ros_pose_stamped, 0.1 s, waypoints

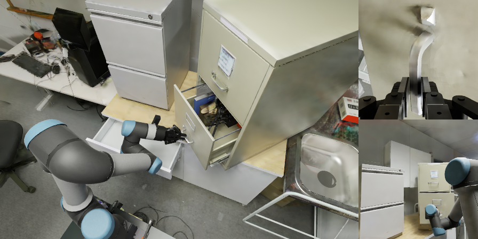R 507 -146 226, 45 -78 -43, 36 -29 89, 12. Camera 24 -355 1105, 53 25 -81, 42 -91 -1
pose: {position: {x: 0.5066, y: -0.1463, z: 0.2261}, orientation: {x: 0.796, y: 0.287, z: 0.095, w: 0.524}}
gripper: {position: 0.0118}

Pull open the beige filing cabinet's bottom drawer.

pose: {position: {x: 0.4328, y: -0.0911, z: 0.2260}, orientation: {x: 0.795, y: 0.289, z: 0.095, w: 0.525}}
gripper: {position: 0.0005}
